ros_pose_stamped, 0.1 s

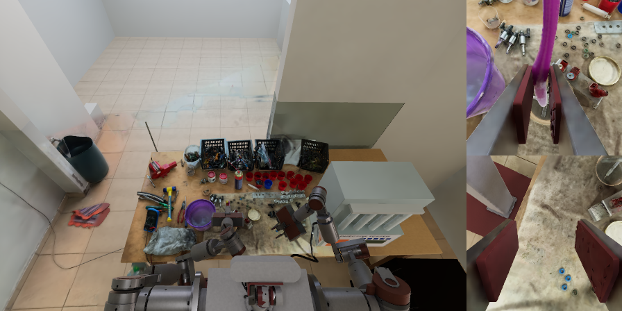R 347 -153 200, -10 45 -89, 92 39 10, 40. L 445 96 215, 65 0 -76, 0 -100 0, 10. Camera -76 77 1323, 64 0 -77, 1 -100 1
right_pose: {position: {x: 0.3466, y: -0.1533, z: 0.1997}, orientation: {x: -0.527, y: -0.817, z: -0.167, w: 0.166}}
right_gripper: {position: 0.0401}
left_pose: {position: {x: 0.4450, y: 0.0959, z: 0.2154}, orientation: {x: -0.938, y: 0.000, z: -0.346, w: 0.000}}
left_gripper: {position: 0.0105}

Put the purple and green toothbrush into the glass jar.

right_pose: {position: {x: 0.3454, y: -0.1532, z: 0.1976}, orientation: {x: -0.525, y: -0.817, z: -0.167, w: 0.168}}
right_gripper: {position: 0.0390}
left_pose: {position: {x: 0.4478, y: 0.0971, z: 0.1827}, orientation: {x: -0.939, y: -0.001, z: -0.345, w: 0.003}}
left_gripper: {position: 0.0000}
